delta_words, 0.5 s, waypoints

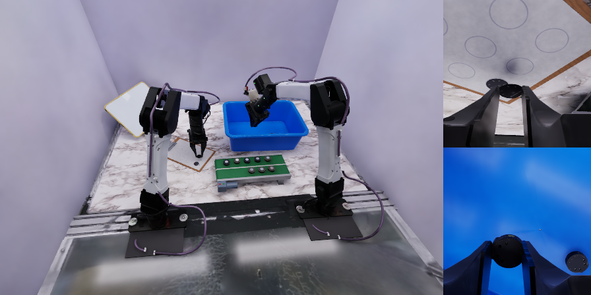R 165 616 845, -31 84 45, 83 1 55, 29. L -101 673 684, -1 100 -4, 99 1 17, 22. Camera 710, 0 68 73, 100 0 0

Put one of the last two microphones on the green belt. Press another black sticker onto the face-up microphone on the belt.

R left 23 up 64 near 51 tipaway 1 ccw 4 close 13 L left 22 up 42 near 21 tipaway 2 cw 13 close 10
